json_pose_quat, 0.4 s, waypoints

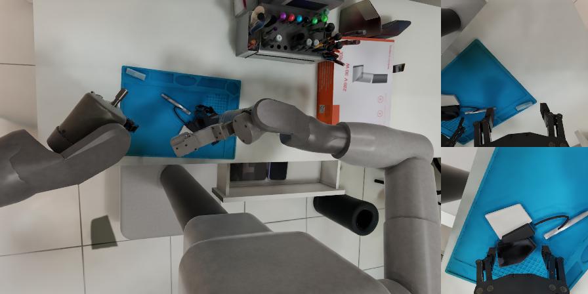R 264 15 159, -8 15 -99, 89 46 0, 72. L 289 235 254, 8 -6 -99, 59 80 -1, 72. Camera 294 207 892, -11 -31 -94, 5 -95 31
{"right": {"position": [0.264, 0.015, 0.159], "rotation": [0.072, -0.516, -0.853, -0.046], "gripper": 0.072}, "left": {"position": [0.289, 0.235, 0.254], "rotation": [0.047, 0.312, 0.949, -0.019], "gripper": 0.072}}

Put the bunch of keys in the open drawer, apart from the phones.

{"right": {"position": [0.261, 0.015, 0.156], "rotation": [0.074, -0.516, -0.852, -0.045], "gripper": 0.020}}
